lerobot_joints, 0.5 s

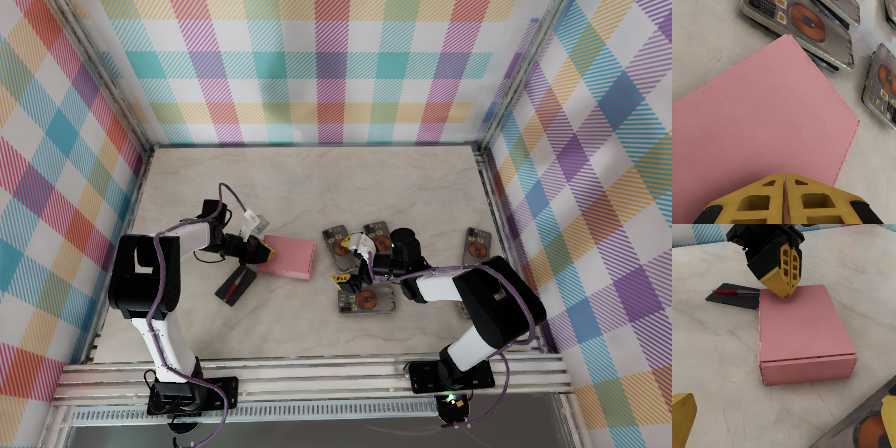R joints 23 92 26 40 -45 -18, 281 -58 106, 31 90 -32, 95 -33 -1, 92. L joints -7 111 62 -29 56 35, 337 127 59, 1 -83 -55, -74 -37 55, 0. Camera -123 7 965, 51 -6 -86, -8 -100 2
{"right_j1.pos": 22.9, "right_j2.pos": 91.7, "right_j3.pos": 25.6, "right_j4.pos": 40.2, "right_j5.pos": -44.8, "right_j6.pos": -18.2, "right_grip.pos": 99, "left_j1.pos": -6.8, "left_j2.pos": 111.5, "left_j3.pos": 62.0, "left_j4.pos": -28.9, "left_j5.pos": 55.8, "left_j6.pos": 35.2, "left_grip.pos": 0}

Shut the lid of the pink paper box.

{"right_j1.pos": 22.8, "right_j2.pos": 91.7, "right_j3.pos": 25.6, "right_j4.pos": 40.2, "right_j5.pos": -44.8, "right_j6.pos": -18.2, "right_grip.pos": 100, "left_j1.pos": -3.7, "left_j2.pos": 105.1, "left_j3.pos": 66.5, "left_j4.pos": -43.3, "left_j5.pos": 52.3, "left_j6.pos": 44.1, "left_grip.pos": 60}
